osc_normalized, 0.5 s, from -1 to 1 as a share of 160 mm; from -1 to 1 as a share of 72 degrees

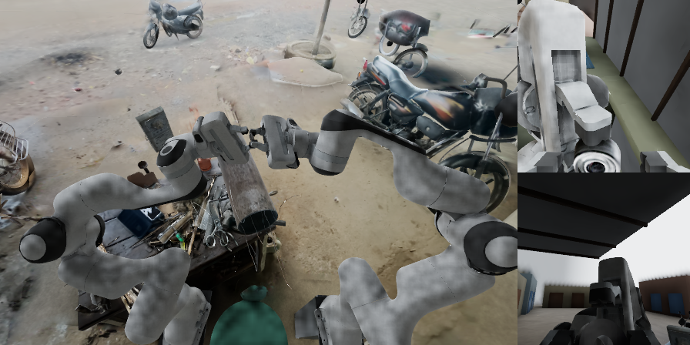R 362 49 640, -17 95 28, 99 17 1, 32. L 359 65 640, -11 -94 32, -6 33 94, 49. Camera -109 10 1072, 62 3 -78, 5 -100 0

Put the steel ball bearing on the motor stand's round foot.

[0.085, -0.309, -0.098, -0.026, -0.010, 0.009, 0.32, -0.050, 0.297, -0.085, 0.013, 0.027, -0.037, -0.29]
